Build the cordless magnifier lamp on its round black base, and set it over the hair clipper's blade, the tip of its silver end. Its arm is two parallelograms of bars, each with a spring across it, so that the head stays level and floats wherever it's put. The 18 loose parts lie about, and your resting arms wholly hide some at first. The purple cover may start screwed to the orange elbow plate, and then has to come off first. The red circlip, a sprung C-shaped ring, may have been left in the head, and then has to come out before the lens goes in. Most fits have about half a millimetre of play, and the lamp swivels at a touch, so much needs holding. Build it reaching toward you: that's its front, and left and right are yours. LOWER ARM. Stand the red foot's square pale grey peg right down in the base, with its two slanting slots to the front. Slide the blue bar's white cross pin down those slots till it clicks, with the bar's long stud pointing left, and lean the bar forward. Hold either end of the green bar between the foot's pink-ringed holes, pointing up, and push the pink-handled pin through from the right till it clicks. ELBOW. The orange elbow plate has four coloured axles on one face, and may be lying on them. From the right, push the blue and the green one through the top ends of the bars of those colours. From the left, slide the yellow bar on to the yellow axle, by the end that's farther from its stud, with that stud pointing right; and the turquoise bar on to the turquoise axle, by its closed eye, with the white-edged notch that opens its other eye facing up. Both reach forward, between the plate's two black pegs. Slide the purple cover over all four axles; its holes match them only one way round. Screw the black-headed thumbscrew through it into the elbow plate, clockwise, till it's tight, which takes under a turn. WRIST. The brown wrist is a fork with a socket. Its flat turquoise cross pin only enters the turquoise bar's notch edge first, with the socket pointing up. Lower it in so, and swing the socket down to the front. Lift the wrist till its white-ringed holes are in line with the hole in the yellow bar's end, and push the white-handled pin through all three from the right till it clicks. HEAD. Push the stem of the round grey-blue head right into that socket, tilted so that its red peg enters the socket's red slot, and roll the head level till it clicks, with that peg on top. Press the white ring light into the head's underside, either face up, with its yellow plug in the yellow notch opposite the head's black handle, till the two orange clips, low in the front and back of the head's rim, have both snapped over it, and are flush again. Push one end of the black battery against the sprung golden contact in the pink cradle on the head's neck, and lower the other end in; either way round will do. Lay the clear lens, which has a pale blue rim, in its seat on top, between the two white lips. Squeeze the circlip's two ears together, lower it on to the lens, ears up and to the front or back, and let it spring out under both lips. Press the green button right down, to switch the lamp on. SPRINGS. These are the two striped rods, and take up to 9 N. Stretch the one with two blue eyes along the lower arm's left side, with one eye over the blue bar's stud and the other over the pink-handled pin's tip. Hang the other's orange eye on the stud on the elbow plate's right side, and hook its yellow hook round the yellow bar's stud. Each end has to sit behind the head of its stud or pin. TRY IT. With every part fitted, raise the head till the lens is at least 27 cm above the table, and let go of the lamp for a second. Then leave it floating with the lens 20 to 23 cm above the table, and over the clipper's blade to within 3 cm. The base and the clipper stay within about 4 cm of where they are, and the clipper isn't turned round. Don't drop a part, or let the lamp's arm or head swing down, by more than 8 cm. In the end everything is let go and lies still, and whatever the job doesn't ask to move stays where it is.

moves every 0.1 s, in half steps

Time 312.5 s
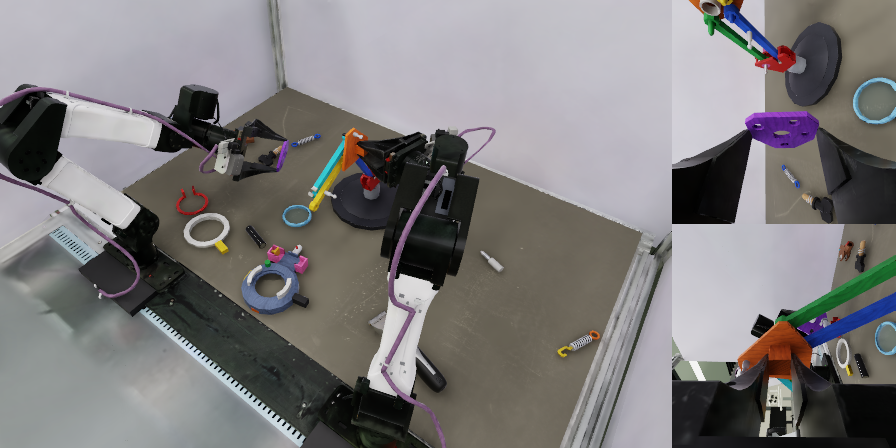C547 R511639433436501577500600499021 L466653444595526486470587462069

L577426481536546452490
L577418483539548451490
L577412483541548451490
L577406485541548449490
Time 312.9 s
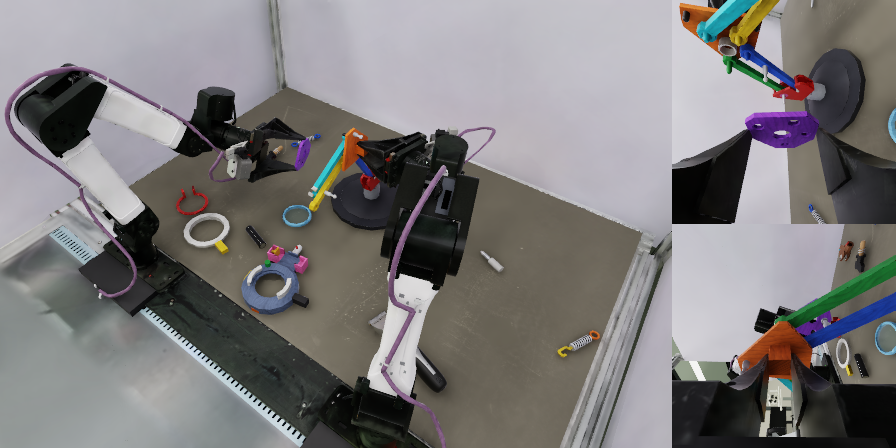C547 R511639433436501577500600499021 L476651444594515470478595476069

L573406482541546449490
L566416479538544455490
L549428481532536462490
L539436479527528469490
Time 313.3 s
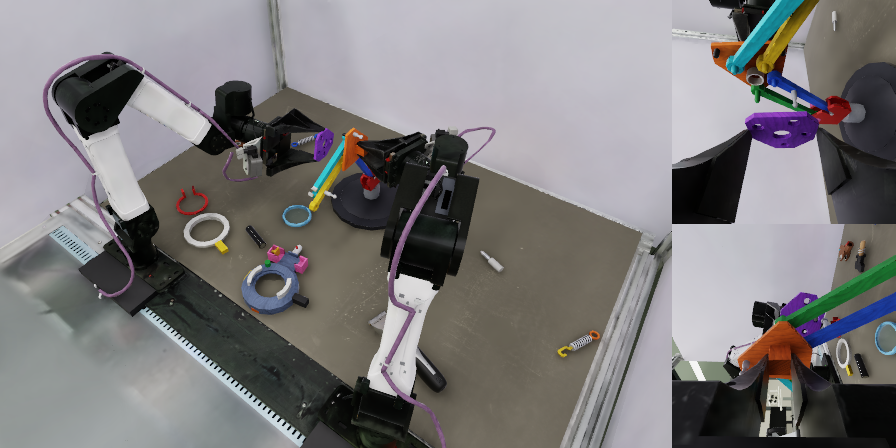C547 R511639433436501577500600499021 L486645443589505455490599491069

L529448477522520474490
L527458477517516479490
L524464482514512482490
L523466488511510486490
